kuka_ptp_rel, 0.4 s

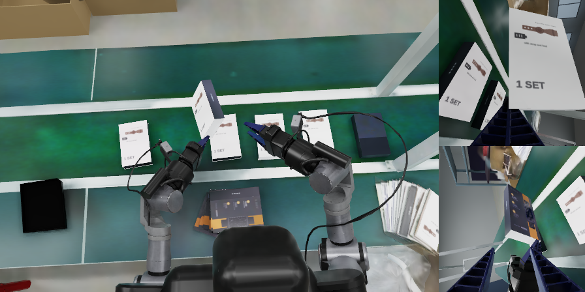R joints -25 -21 -5 -117 -60 66 -29, 486 -68 283, 68 66 -31, -19 -25 -95, 51. L joints -11 2 0 -109 37 48 37, 508 66 164, 82 -47 -33, 26 -20 94, 1. Camera 80 30 1281, 33 0 -94, -5 -100 -1

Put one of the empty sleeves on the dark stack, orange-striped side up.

R: PTP_REL {A1 -1.60, A2 4.25, A3 6.11, A4 4.53, A5 2.10, A6 -9.54, A7 8.73}
R: GRIP(36.3)
L: PTP_REL {A1 0.66, A2 0.40, A3 -5.20, A4 1.17, A5 -1.16, A6 -8.45, A7 -10.93}
L: GRIP(0.4)
